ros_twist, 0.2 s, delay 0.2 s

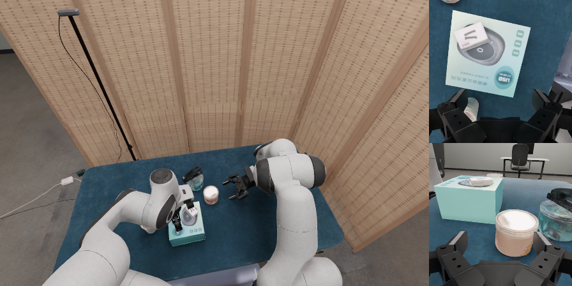R 469 -89 82, -25 93 -26, 96 27 3, 85. L 277 155 212, 1 0 -100, -94 -33 -1, 85. Camera -123 10 1106, 68 -4 -73, -6 -100 -1

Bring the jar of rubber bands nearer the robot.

right_twist: {linear: {x: 0.005, y: 0.021, z: -0.055}, angular: {x: 0.02, y: 0.01, z: -0.60}}
right_gripper: {position: 0.085}
left_twist: {linear: {x: 0.000, y: -0.004, z: 0.000}, angular: {x: 0.00, y: 0.00, z: 0.00}}
left_gripper: {position: 0.085}
